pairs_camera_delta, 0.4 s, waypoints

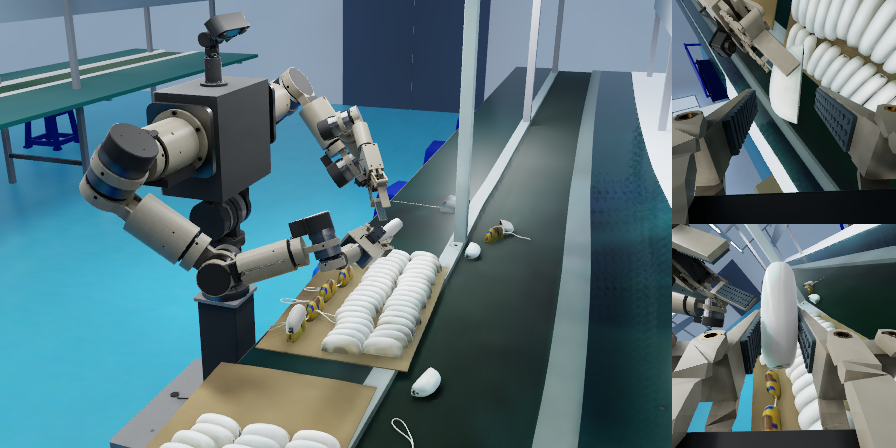R 117 29 1813, 41 -18 90, 70 70 -18, 26. L 121 -35 1849, 21 83 -51, -8 54 84, 49. Camera 861, 0 -94 -34

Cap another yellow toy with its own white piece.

R: position x=-50 y=+47 z=+60 rotation rx=-17.4 ry=-6.1 rz=-8.2 grip=-26 | L: position x=+0 y=+0 z=+0 rotation rx=-0.1 ry=-0.1 rz=+0.0 grip=+1
